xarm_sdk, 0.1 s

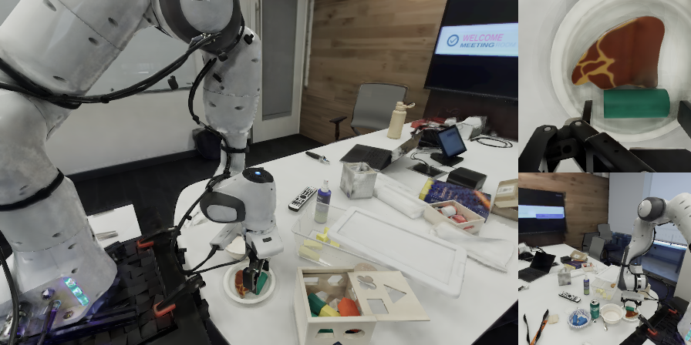R 394 -66 31, 0 0 -100, 84 55 0, 80. Camera 133 -493 636, 46 76 -46, 85 -52 0
arm.set_servo_cartesian([394.1, -66.4, 31.2, 180.0, -0.1, 123.1])
arm.set_gripper_position(773)

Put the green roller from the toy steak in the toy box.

arm.set_servo_cartesian([394.6, -66.1, 24.7, 180.0, 0.0, 123.6])
arm.set_gripper_position(385)
